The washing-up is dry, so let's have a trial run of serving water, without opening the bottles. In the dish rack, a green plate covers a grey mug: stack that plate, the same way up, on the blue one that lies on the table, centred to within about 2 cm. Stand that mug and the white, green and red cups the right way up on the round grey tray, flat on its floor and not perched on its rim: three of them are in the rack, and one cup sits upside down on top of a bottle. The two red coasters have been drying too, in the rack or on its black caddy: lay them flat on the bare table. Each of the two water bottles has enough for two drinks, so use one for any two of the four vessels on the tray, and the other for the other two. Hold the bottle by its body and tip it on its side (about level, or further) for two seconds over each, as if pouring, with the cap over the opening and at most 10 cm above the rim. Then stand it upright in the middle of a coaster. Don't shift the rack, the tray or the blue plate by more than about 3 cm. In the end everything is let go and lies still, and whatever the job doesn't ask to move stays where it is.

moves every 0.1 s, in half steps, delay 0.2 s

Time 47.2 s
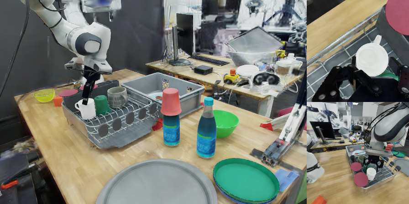C525 R418597467464593496493501600069e404468378

R499508496500500500519
R499506496500500500525
R501504496500500500516
R501502498501500498507
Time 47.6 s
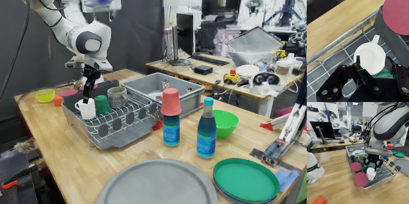C525 R418596468464593496492501600062e404468378

hold
R501502496
R502502494501506498515
R503502491501512496515
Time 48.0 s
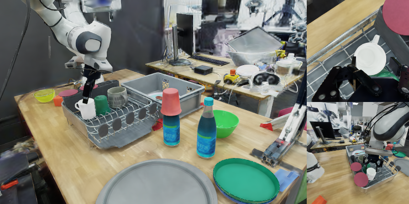C525 R418596468464593496492501600074e404468378

R504502489501518496512
R505502487504522495500
R500498487503518497500
R496492488505512498500
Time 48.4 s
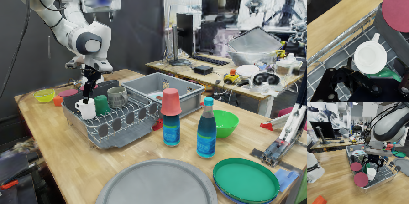C525 R419597468465594497496502600088e404468378

R492488491504510499500
R492488493504508499500
R492488493504508499500
R492490493504506499500
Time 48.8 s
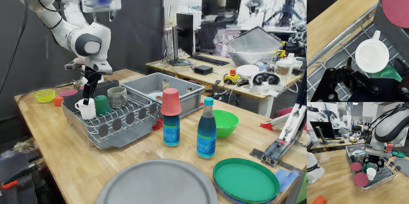C525 R420598467466594498500502600088e403468378

R492490493
R496492494
R497496497
hold
